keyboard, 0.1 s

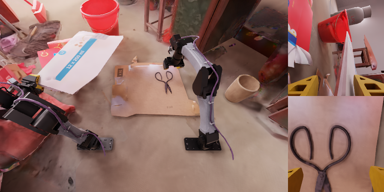R 189 651 617, -7 97 24, 99 3 14, 76. L -577 525 420, 14 9 99, 23 -97 5, 38. Camera 770, -1 86 51, 100 1 0

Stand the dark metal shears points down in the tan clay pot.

R> a5 f5 w1 x1 L> w1 x38
